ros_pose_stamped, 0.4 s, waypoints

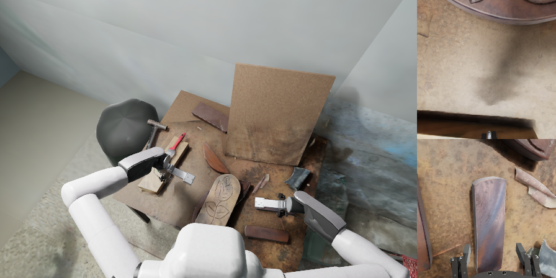R 343 -319 79, 25 -1 -97, 97 -7 25, 70. L 445 228 76, 8 -4 -100, -94 34 -8, 7. Camera 18 25 1260, 49 1 -87, 7 -100 2
right_pose: {position: {x: 0.3431, y: -0.3185, z: 0.0786}, orientation: {x: 0.726, y: 0.677, z: 0.086, w: 0.090}}
right_gripper: {position: 0.0700}
left_pose: {position: {x: 0.4450, y: 0.2283, z: 0.0764}, orientation: {x: -0.573, y: 0.819, z: -0.036, w: 0.021}}
left_gripper: {position: 0.0066}

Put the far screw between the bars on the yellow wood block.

right_pose: {position: {x: 0.3434, y: -0.3184, z: 0.0784}, orientation: {x: 0.725, y: 0.677, z: 0.086, w: 0.090}}
right_gripper: {position: 0.0704}
left_pose: {position: {x: 0.4782, y: 0.2647, z: 0.0925}, orientation: {x: -0.539, y: 0.841, z: -0.037, w: 0.022}}
left_gripper: {position: 0.0000}
